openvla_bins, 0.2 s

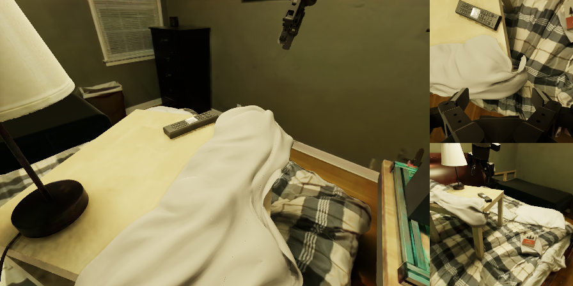R 197 -281 568, -28 88 38, 43 -24 87, 85. Camera 335, -3 -82 -57

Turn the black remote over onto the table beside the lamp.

99 144 144 133 82 127 255
